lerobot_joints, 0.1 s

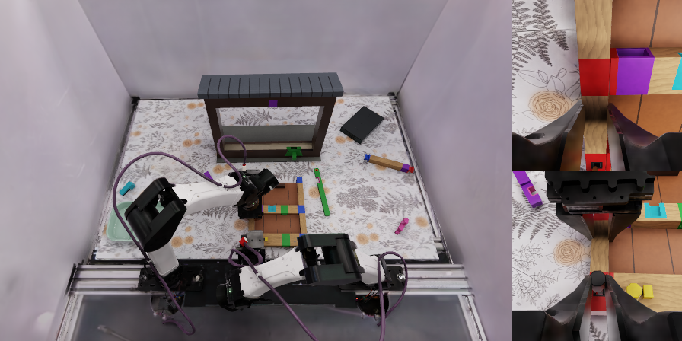R joints 99 125 81 -72 77 118, 108 58 72, 98 4 -21, 3 -100 -3, 12. L joints -53 99 61 -41 -11 -51, 195 58 27, 26 -3 -96, -1 -100 3, 20. Camera -179 23 949, 51 2 -86, 0 -100 -2
{"right_j1.pos": 98.5, "right_j2.pos": 124.6, "right_j3.pos": 81.1, "right_j4.pos": -71.6, "right_j5.pos": 76.8, "right_j6.pos": 117.9, "right_grip.pos": 13, "left_j1.pos": -53.0, "left_j2.pos": 98.8, "left_j3.pos": 60.7, "left_j4.pos": -41.0, "left_j5.pos": -11.0, "left_j6.pos": -51.2, "left_grip.pos": 21}

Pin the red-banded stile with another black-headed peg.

{"right_j1.pos": 98.5, "right_j2.pos": 124.8, "right_j3.pos": 80.8, "right_j4.pos": -71.3, "right_j5.pos": 76.7, "right_j6.pos": 117.7, "right_grip.pos": 0, "left_j1.pos": -52.5, "left_j2.pos": 99.3, "left_j3.pos": 60.1, "left_j4.pos": -42.3, "left_j5.pos": -11.6, "left_j6.pos": -50.4, "left_grip.pos": 0}
